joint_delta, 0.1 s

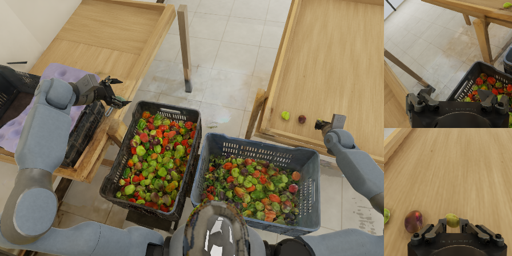R joints -155 -15 109 86 106 -24 24, 628 -529 47, 70 -15 -70, -21 -98 0, 22. L joints 68 55 -25 -81 -90 1 57, 568 351 401, 57 -38 -73, -81 -43 -40, 85. Camera -5 1 1161, 47 9 -88, 4 -100 -8

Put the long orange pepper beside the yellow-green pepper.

R500500500500500500500495 L430458602561528579548500
